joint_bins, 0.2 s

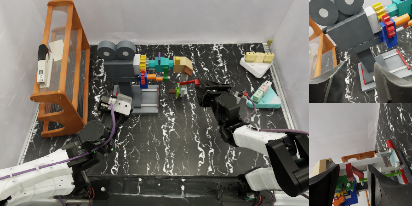R joints 24 78 24 44 13 100, 371 -150 170, 97 17 -17, -19 10 -98, 46. L joints -60 44 29 22 -50 26, 247 148 275, 98 -18 7, -15 -92 -37, 43. Camera -172 -4 921, 52 4 -85, 2 -100 -4

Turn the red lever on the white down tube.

130 135 127 138 128 135 135 128 128 128 128 128 128 127
